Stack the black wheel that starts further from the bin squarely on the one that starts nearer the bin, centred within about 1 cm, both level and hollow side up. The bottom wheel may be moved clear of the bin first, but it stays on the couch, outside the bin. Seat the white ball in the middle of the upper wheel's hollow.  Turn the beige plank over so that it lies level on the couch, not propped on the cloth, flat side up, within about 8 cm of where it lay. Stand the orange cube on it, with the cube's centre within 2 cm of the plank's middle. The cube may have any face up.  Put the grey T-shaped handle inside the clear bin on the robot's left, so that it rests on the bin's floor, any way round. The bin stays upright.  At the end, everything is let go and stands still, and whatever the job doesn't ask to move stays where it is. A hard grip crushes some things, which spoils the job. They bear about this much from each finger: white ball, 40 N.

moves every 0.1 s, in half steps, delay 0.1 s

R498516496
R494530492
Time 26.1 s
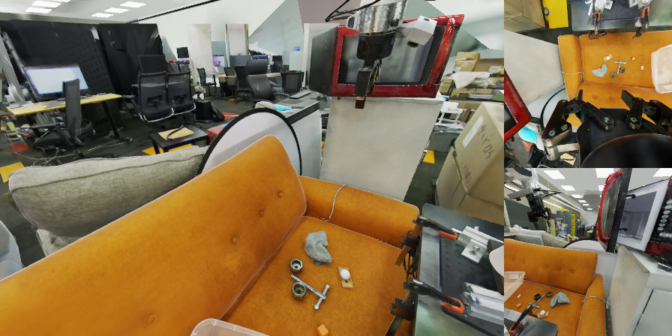C529 R578531396512598518441522422087e662447310

R487574482496502502500
R479610474
R472648469495504504500
R470668464494504505500
R469676462492504506494
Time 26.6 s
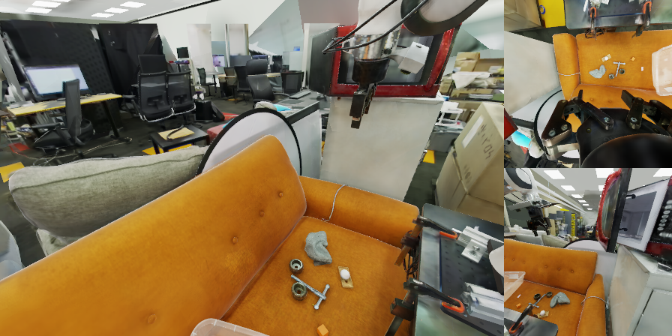C529 R576547393512598517441520422087e659447312

R470676461492506506494
R469674462492506506488
R467674463492506506493
R468674464492506506486
R467676467493506503492
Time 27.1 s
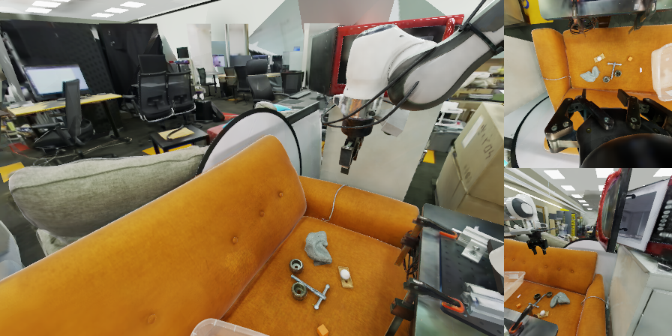C529 R572579385508599512439515422073e646448322

R468678469493504503486
R466682470495504503493
R465684468495504503487
R465686468495504503493
R462686476493504503486
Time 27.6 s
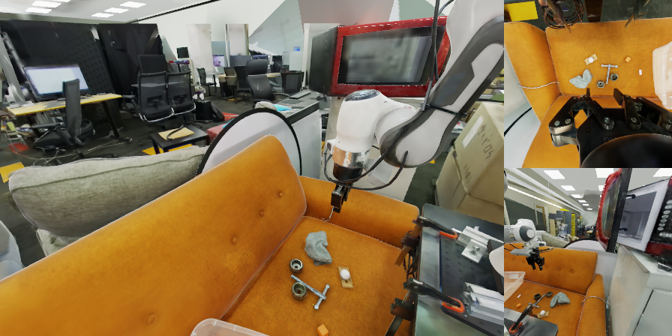C529 R568610377506600508437510423054e625456338

R462688480495504504492
R461690483495504504492
R461692483497504504500
R460694481497502504500
R460696481497502504500
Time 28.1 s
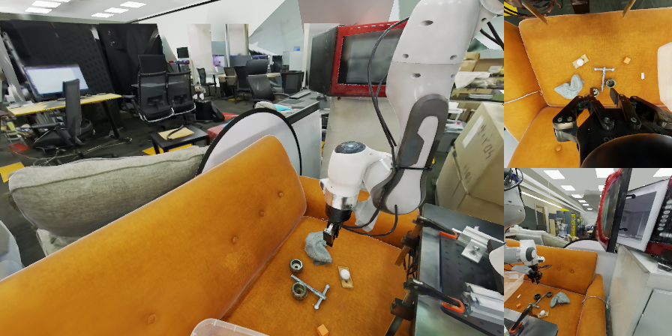C529 R563642370503600503435504424042e601476350

R461694483497502504500
R459692484498504505500
R462672489498504505500
R465654492500504504500
R470616497
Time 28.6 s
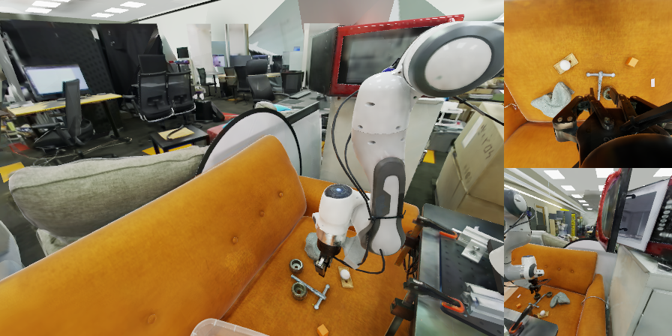C529 R559673363502600499435501424042e586504354

R471584498
R475550503
R478528506
R481514507
R486508507
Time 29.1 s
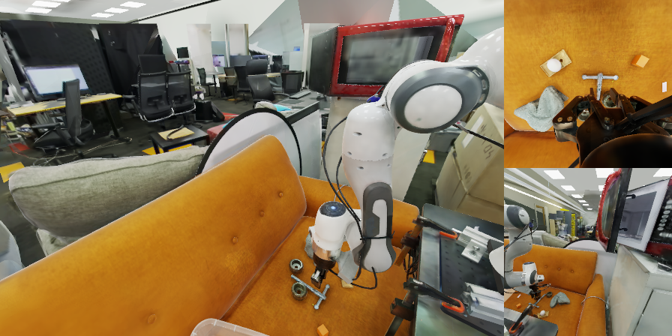C529 R557685362502600499435501424042e582517354

R489508505
R491508504
R493508503
R496506500
R497504499
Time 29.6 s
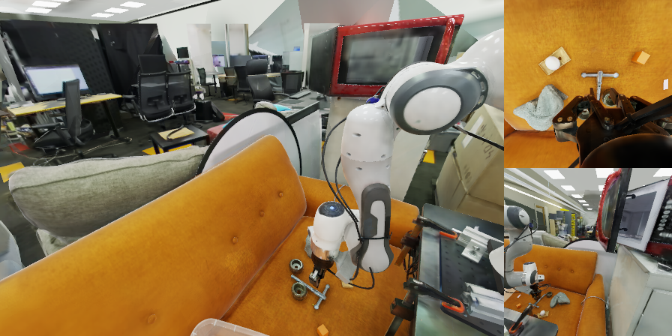C529 R556685363501600500434500425042e582518354

hold
hold
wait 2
R500514500
R499528498
R498558496
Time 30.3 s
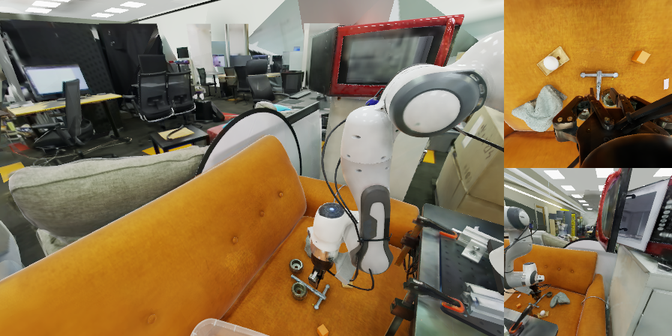C529 R555687363501600500433500425042e581520353

R497582495
R496588497
R495586498
R494566501
R492546502
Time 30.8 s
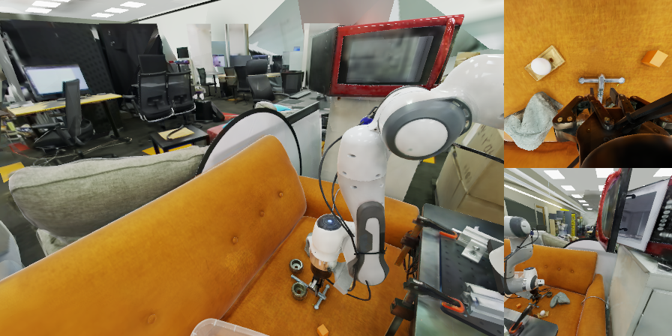C529 R556698362501600500433501426042e581530353

R490526502
R490512502
R492504502
R494502501
R497502499497498499460
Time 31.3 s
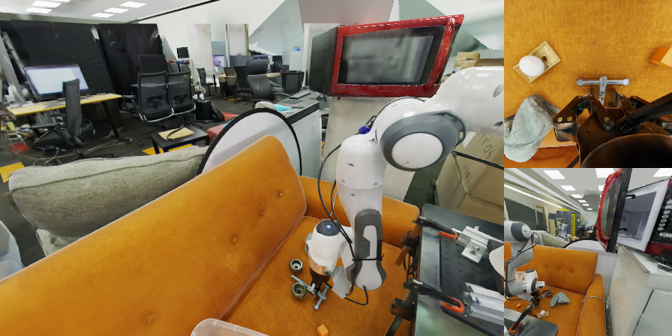C529 R555703362501600500433501426042e581535353

R499502498497498499460
R501502497497498499460
R502502499497500499469
R503500501499500498478
R503500501499500498485
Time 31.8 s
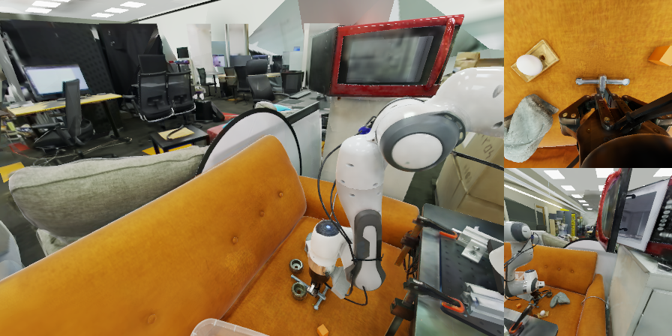C529 R555703362500600500433500426015e581535353

R503500501499498498485
R503500501499500498485
hold
hold
hold
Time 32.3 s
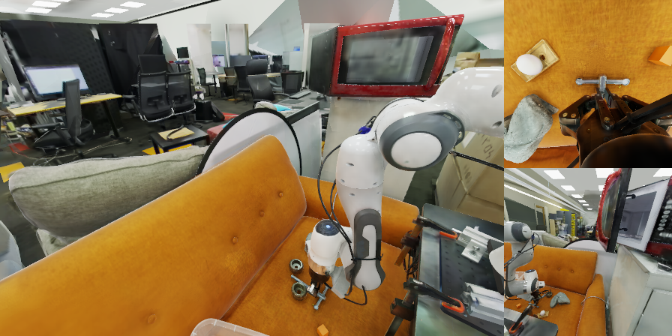C529 R555703362500600499433500425015e581534353

hold
R503482501
R503464501
R498414496
R496366491499498498490
R492322477499496498490
R492292464500494496490
R490284441500492496490
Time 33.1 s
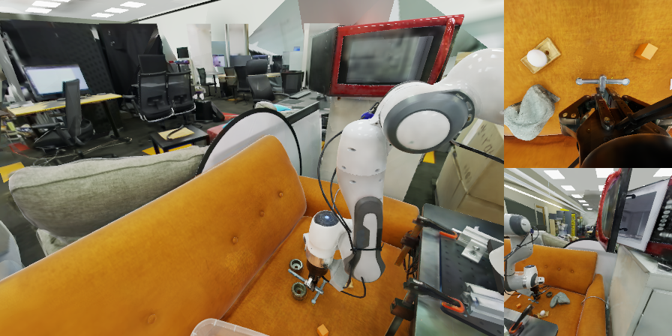C529 R550691362499600499434499425015e581523353

R488286424500488496490
R481302403502488495490
R474318388502488495490
R463342374502488495490
R454364365503490496490
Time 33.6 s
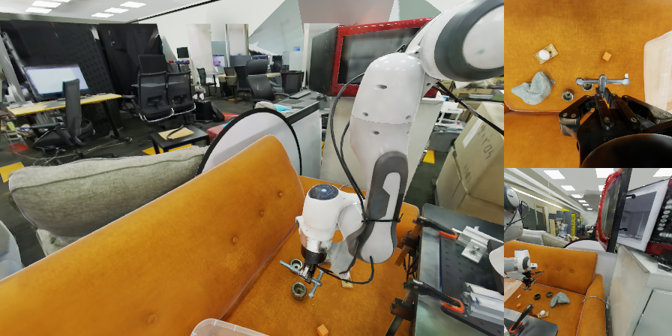C529 R540659348499600498441498419015e585495344

R443394356505492496490
R437418353505494497490
R429454350504494498490
R418482351504494500490
R415522357504494500490
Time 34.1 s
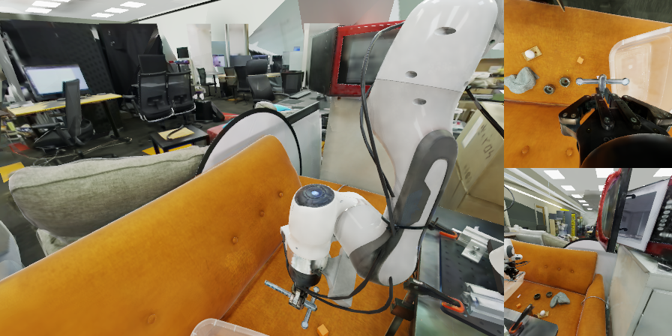C529 R526642321500600498448498414015e587484329

R412554360504494500490
R415598372504494498490
R420630383502496499490
R427658402503498501490
R435676418503498501490
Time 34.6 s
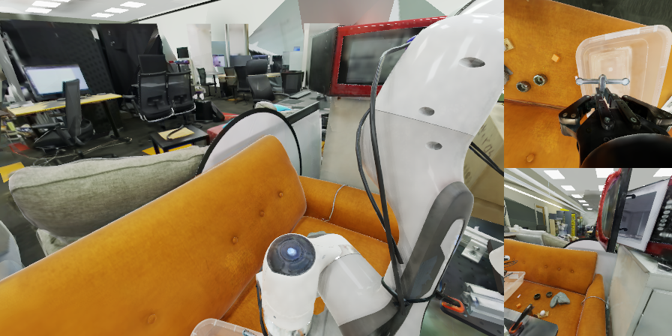C529 R512652296501600498455499411015e580497316

R444688438
R450692451505502502490
R457674465506504504490
R461654474506504504490
R466616480507502506490
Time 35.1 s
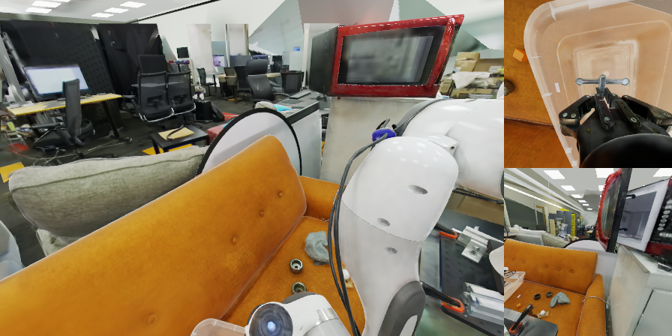C529 R507685286503600497456499410015e574529310

R468586484507502506490
R472550487507500506490
R477526489506500504490
R481510489506500504490
R486502489506500504490
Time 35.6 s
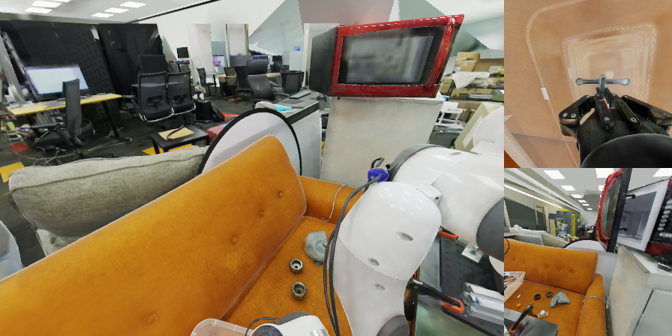C529 R504696285502600497455498411015e575544309

R490502489506498504490
R495502489505498502490
R498504490
R499504494
hold
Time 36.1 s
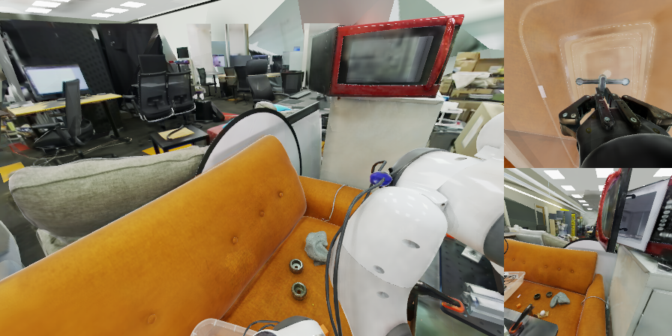C529 R503696283501600499456500410015e575545307

R500500504
R499500507
R500498504
hold
hold
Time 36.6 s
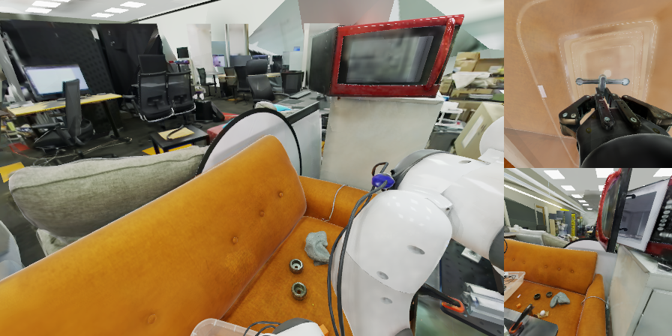C529 R503696284500600500456500410015e576546306

hold
R502512499
R502524499
R502530499
R499532498
R496524497
R496516495
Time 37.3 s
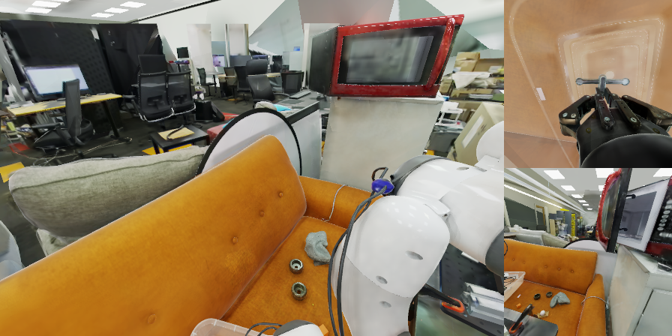C529 R503700285501600500455501411015e576548306

R496508495498500501522
R495502494498500501522
R497502495500500500522
R499502494500500500514
R502502495500500500506
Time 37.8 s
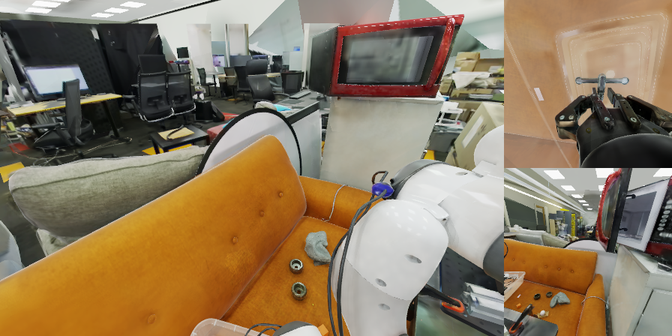C529 R502701285500600500455500411034e577550306

R502502495
hold
hold
hold
hold
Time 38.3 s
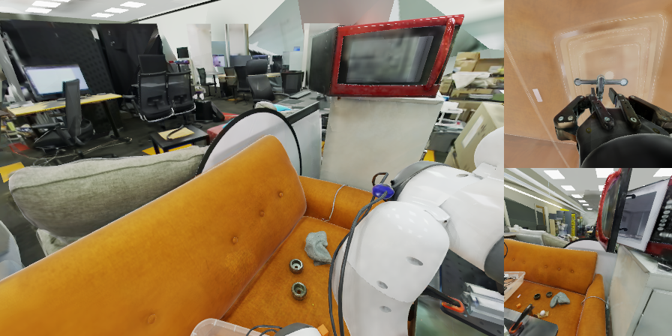C529 R503701284500600500455500411036e577550306

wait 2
R501482502
R501466502
R502418508
R506374513
R518332529
R532308549501498497500
R550304578501496497507
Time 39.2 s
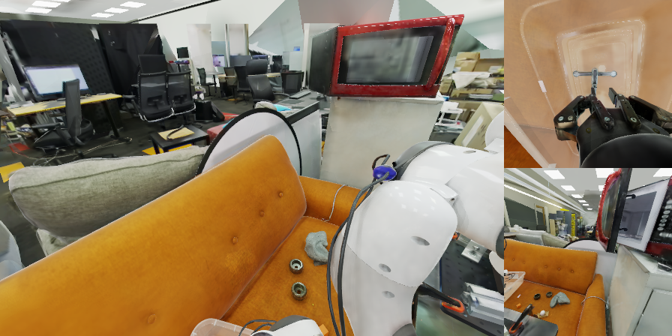C529 R499688283499600500455499411036e575538307

R568308598500492496507
R585328624500486496514
R596348638499482498508
R604378650499480498515
R608402655497478499508
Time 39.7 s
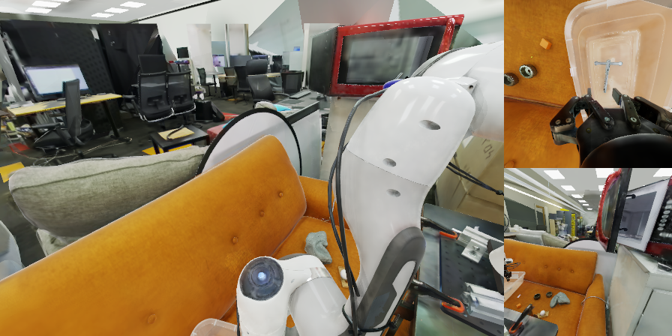C529 R504658305500600501457501410053e576507318

R609430656497478499515
R605450656496478502508
R599474654496478502515
R596490652496478502508
R590510648497476504515
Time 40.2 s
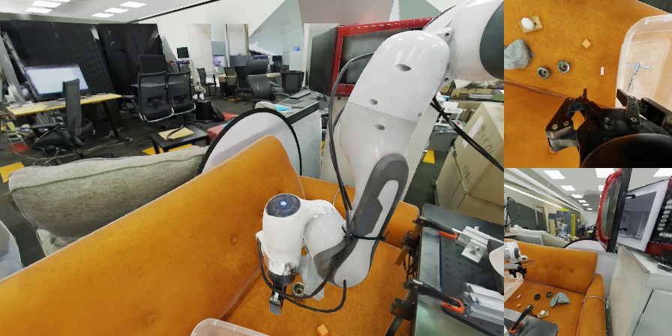C529 R519653338502600501466502406077e582495336

R584522644497476504508
R577540640497478504509
R572558638497478504500
R567578632496478506500
R557594630496478506500
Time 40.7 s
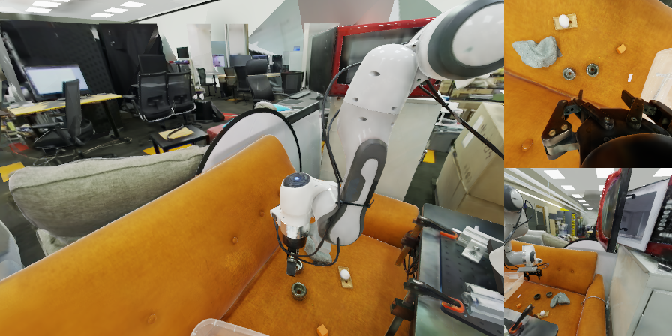C529 R531659364503600501474502404086e587498352

R547612619498478505500
R538624613499478507500
R525624586499480507500
R513620565499484507500
R502594541499488507500
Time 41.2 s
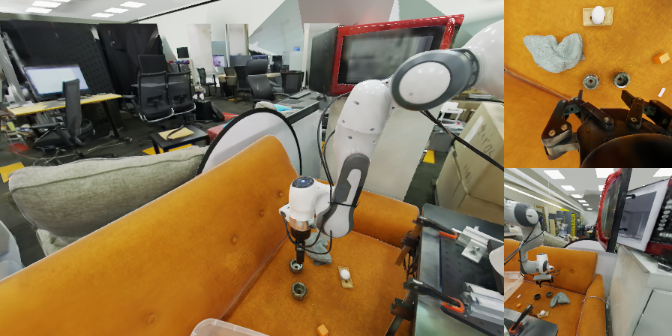C529 R542678386504600500482500402086e590514366

R494570525502490508500
R488540512502490508500
R488518508502490508500
R491504504501492506500
R493498503501492506500
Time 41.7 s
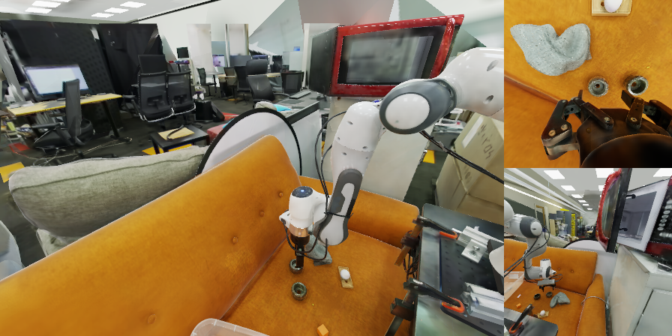C529 R542689390503600499484500401086e591526369

R496498502501492506500
R499498498500492504500
R502498499500494504500
hold
R504498498
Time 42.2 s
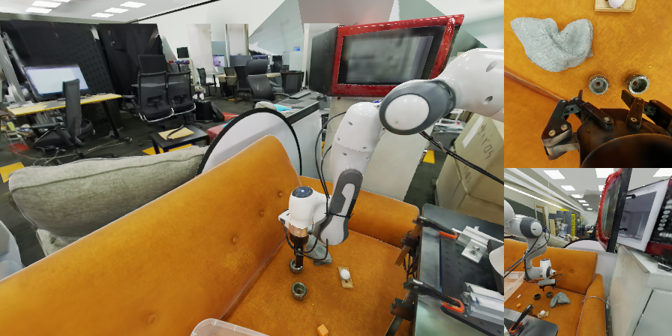C529 R541689390501600500486501401086e591527370

R505498496
R504498494
R502498495
R500496496
R499496498
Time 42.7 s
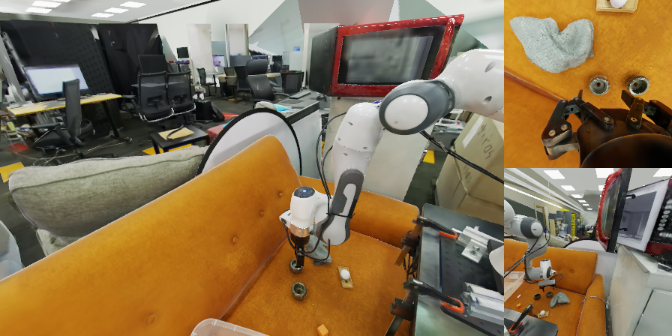C529 R542689390500600500487500401086e592527370

R499496498
R500496500
R502496499
R503496501
R500510500
R498526501
R496554500499500498500
R494580501498500496500
R492592502
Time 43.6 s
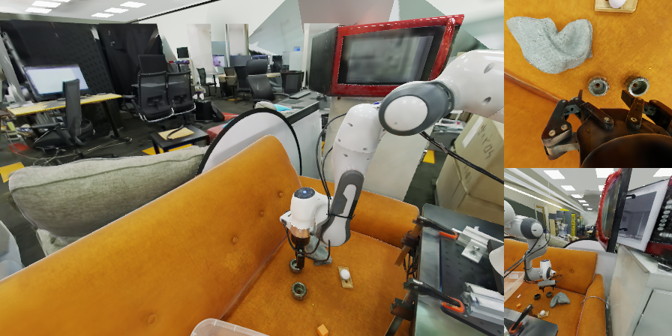C529 R542691390501600499487500401086e592529370

R491594504
R490578507
R491560509
R489542510
R491528509
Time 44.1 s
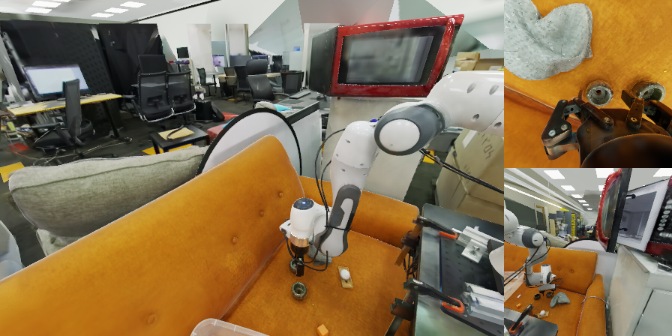C529 R542702389501600499488499401086e592539370

R491520509
R494516507
R495516504498502496460
R497516504498502496460
R497516504499502498460
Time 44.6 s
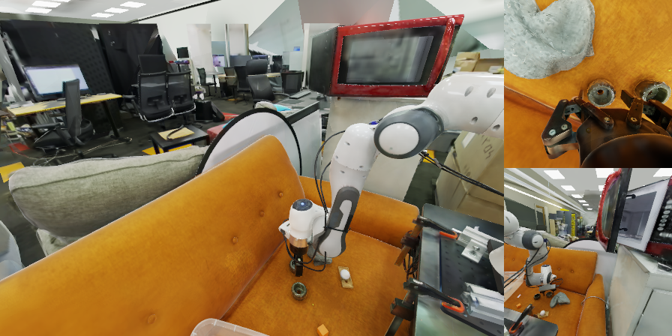C529 R542703390501600499487499401080e593541370

R496512502499500498460
R498508501500500500460
R498506501500500500460
R502506499500500500460
R502506499500500500460
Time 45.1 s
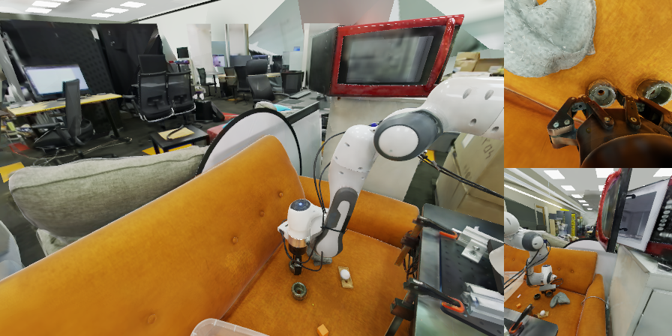C529 R541704390502600499487499401062e593542369

R502506499
R502506499
R502506499
R502506499
R501490497
R502474495
R499434470500490500490
R496394444500480500490
R495370405501470502490
R496360374503462501490
R506388362502464499490
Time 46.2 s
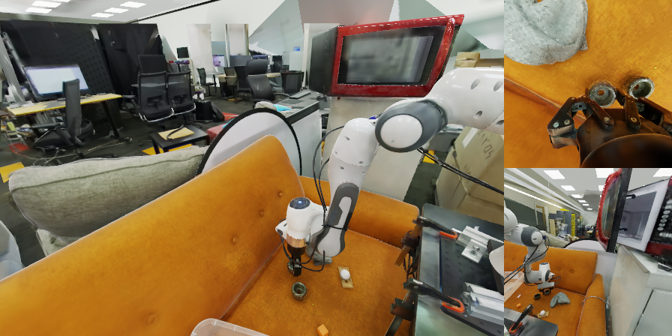C529 R537695381500600498498498400062e590534367

R515418367504468498490
R523452407504478498490
R527476445506488499490
R526482481505496502490
R522480500505498502490
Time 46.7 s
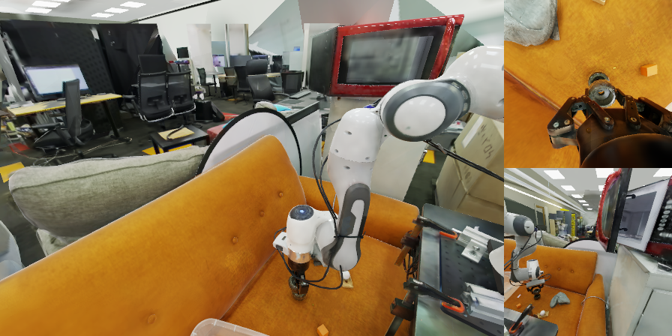C529 R536689362502600497513496401062e584525358

R517476508
R514476507
R511476504
R510474502
R513476500
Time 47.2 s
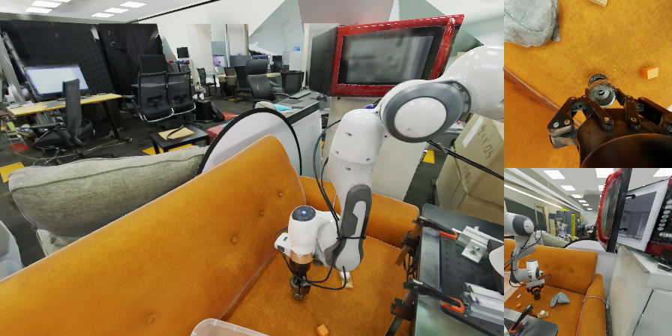C529 R537690363501600498514497401062e583525358

R513478498
R512484497
R506492495
R503498496
hold
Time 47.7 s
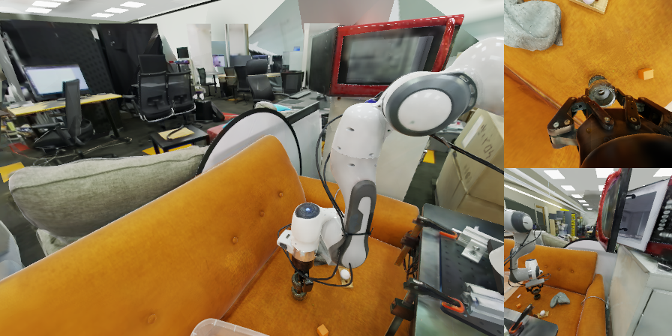C529 R539686362501600499513499401062e583521357

R498506501
R497506504
R497506504
R496506502
R496506502
R496506502
R496506502
R496506502
R496520502
R496536502
R498554501
R498566501
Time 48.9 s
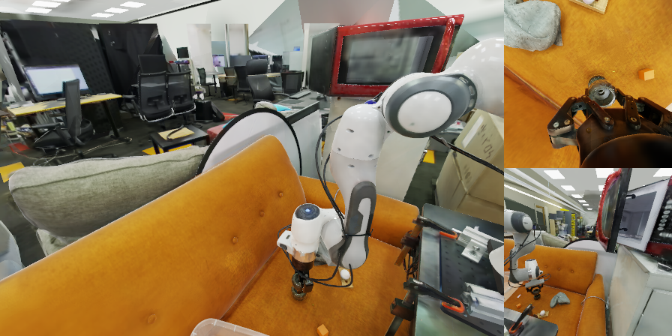C529 R539688362501600499513499401062e583523357

R496560502
R495550503
R490532502
R490518502
R493512503
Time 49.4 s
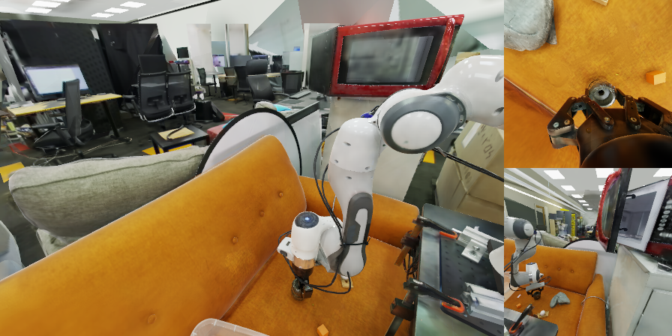C529 R539695362502600499513499401063e583530357

R496512500
R497512499500500500521
R497512499500500500521
R499512498500500500521
R499510498500500500516
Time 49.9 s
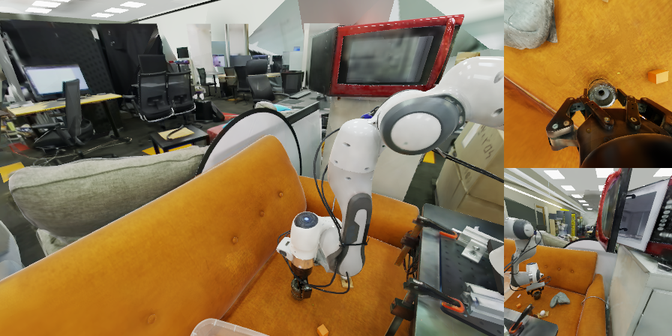C529 R538696363501600499513499401072e583531357

R499502498500500500508
R496496500
R496494502
R498492501
R502494499
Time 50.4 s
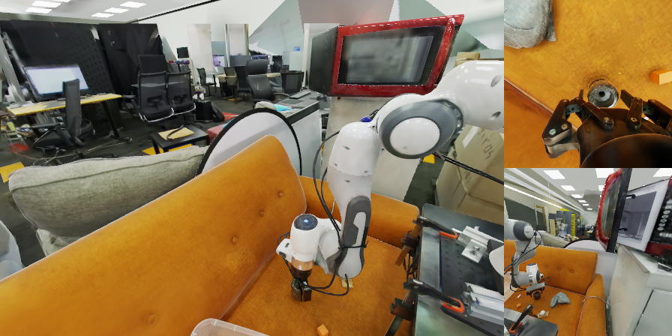C529 R538697363501600499513499401084e583532357

R502494499
R503494501
R503494501
R508476503
R512458503
R554430516498508496495
R595406528497514493495
R641406542495522489482
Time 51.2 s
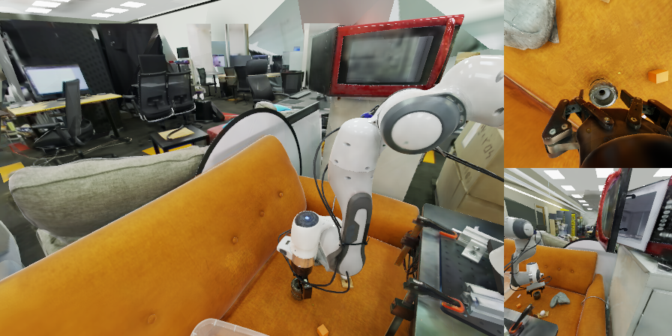C529 R540694364501600499512499401081e583528358

R673410547491528486487
R690430547491532486481
R695448543490534487490
R675470533489528490492
R652486521489524492500
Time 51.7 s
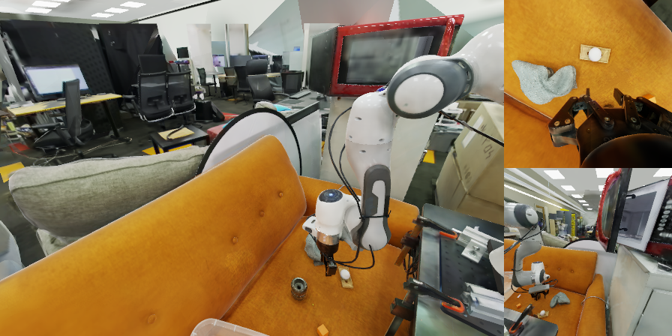C529 R570683376509600496495497400058e590515367

R604498510491514495500
R567504501495508498500
R531504492
R512502488
R505502487
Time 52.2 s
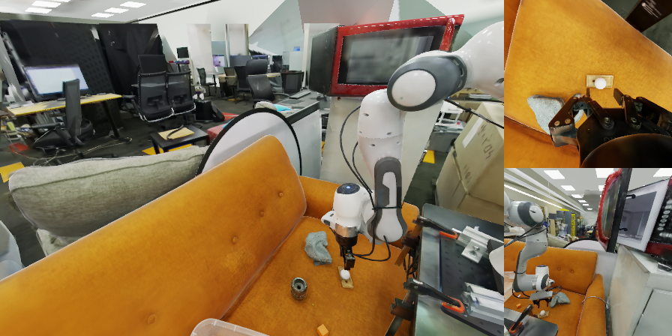C529 R587683380512599493486494401057e597513374

R503502488
R504502489
R504502489
R504502489
R503502492
R501502497
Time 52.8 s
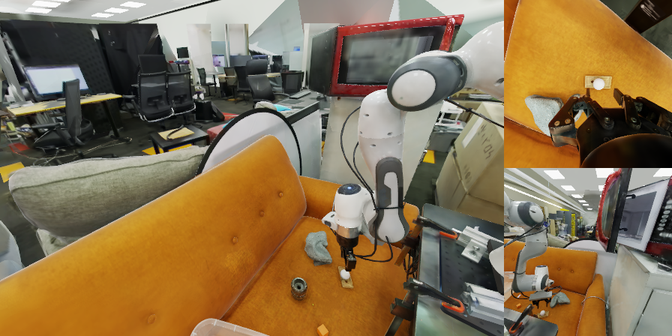C529 R587683379512599492488494401057e597513374

hold
hold
hold
hold
R496502497
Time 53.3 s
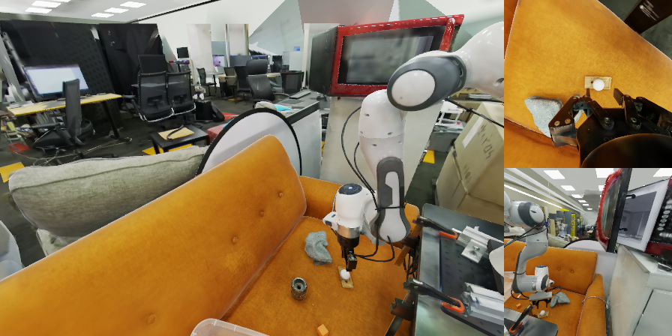C529 R588683379512599492487493401057e597513375

R496502497
R496502497
hold
hold
hold
